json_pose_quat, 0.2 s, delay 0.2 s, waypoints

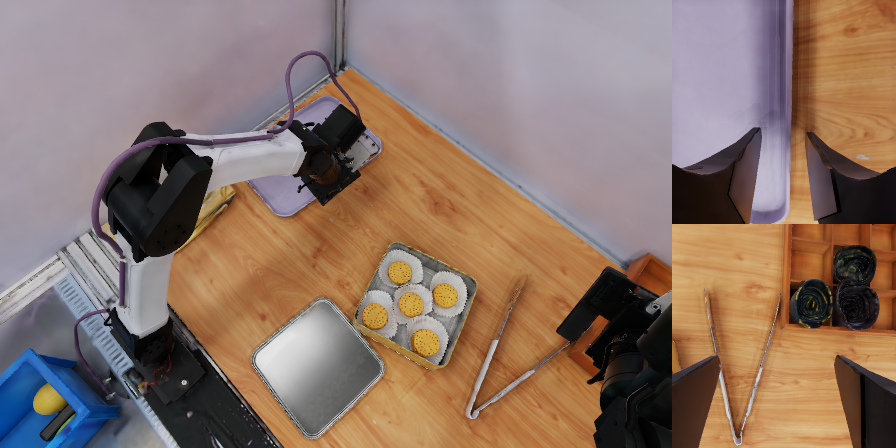R 468 -196 273, 82 -7 -57, 5 -98 19, 86. L 444 327 24, 38 12 -92, -11 -98 -17, 35. Camera 156 2 764, 31 30 -90, 71 -71 0
{"right": {"position": [0.468, -0.196, 0.273], "rotation": [0.072, 0.883, 0.067, 0.459], "gripper": 0.086}, "left": {"position": [0.444, 0.327, 0.024], "rotation": [0.074, -0.977, 0.069, -0.189], "gripper": 0.035}}

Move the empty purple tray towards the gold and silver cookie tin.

{"right": {"position": [0.468, -0.196, 0.274], "rotation": [0.073, 0.883, 0.066, 0.459]}, "left": {"position": [0.440, 0.326, 0.019], "rotation": [0.075, -0.978, 0.066, -0.184], "gripper": 0.029}}
